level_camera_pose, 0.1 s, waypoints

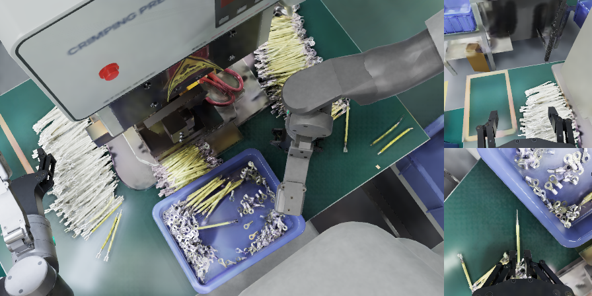R 126 1036 240, 0 100 -1, -99 1 14, 12. L -319 923 187, -35 55 76, 90 -2 43, 72. Camera 1070, 0 97 23, 100 0 0
R532759310500600499401501514012 L420731297465555576590498543072

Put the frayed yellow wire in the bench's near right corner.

R532760310500600499401500515011
